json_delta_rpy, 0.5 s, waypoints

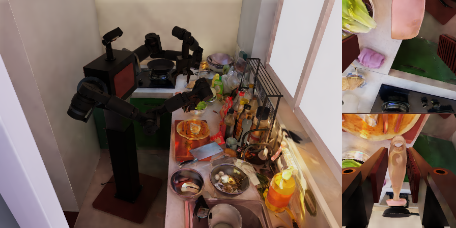R 414 51 202, -32 46 -83, -83 -55 1, 22. L 312 237 277, -14 19 -97, -79 -61 0, 85. Camera 781 -1239 1084, -28 77 -56, 94 35 0

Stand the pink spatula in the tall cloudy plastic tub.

{"right": {"position": {"x": 41.1, "y": -65.3, "z": 57.5}, "rotation": {"roll": 0.0, "pitch": -0.3, "yaw": -10.3}, "grip": 0.12}, "left": {"grip": 1.00}}
